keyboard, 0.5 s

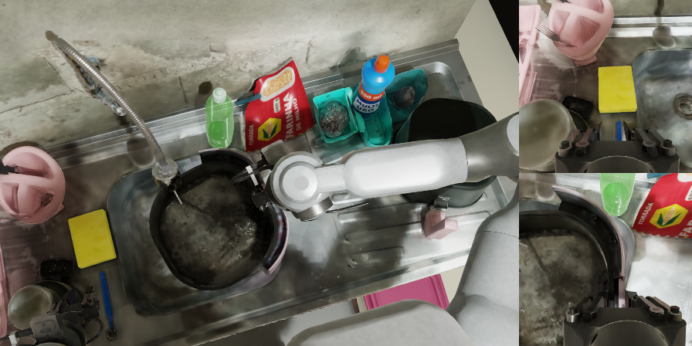R 10 1112 286, -20 97 17, 85 8 51, 24. L -360 1115 92, -16 82 55, 96 0 28, 34. Camera 1238, 0 96 29, 100 0 0

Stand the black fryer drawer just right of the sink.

R> d116 f1 s2 i1 e10 l2 x24
